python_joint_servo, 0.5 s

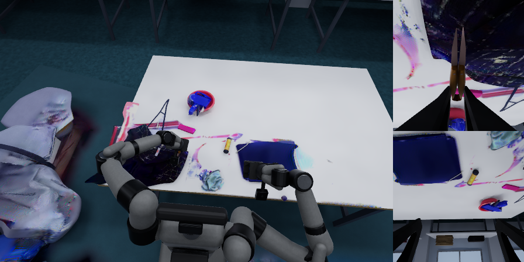R joints 47 76 108 -142 22 -68 -91, 273 -246 327, 54 3 -84, -2 100 2, 89. L joints -62 40 -77 -91 -71 -31 -39, 483 111 86, 38 -6 -92, 15 99 -1, 16. Camera -138 -15 1204, 55 3 -84, 8 -100 1
right.servo_j([0.817, 1.334, 1.882, -2.480, 0.385, -1.188, -1.588])
right.gripper.move(0.089)
left.servo_j([-1.081, 0.707, -1.343, -1.593, -1.245, -0.532, -0.677])
left.gripper.move(0.016)

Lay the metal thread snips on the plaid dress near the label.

left.servo_j([-1.058, 0.987, -1.380, -1.614, -1.205, -0.418, -0.592])
left.gripper.move(0.000)
